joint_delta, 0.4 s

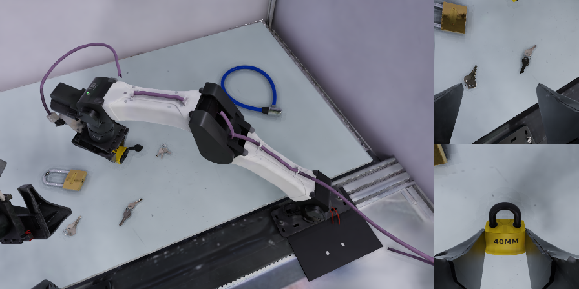R joints 52 145 137 -60 1 2, 339 122 54, 25 28 -93, 76 -65 0, 43. L joints 16 39 41 -56 39 21, 177 256 160, 61 -49 -62, -41 -87 28, 85. Camera -111 -10 700, 48 -18 -86, -37 -93 -1

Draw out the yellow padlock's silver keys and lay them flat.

R507505447518492485457 L565478559394437608501
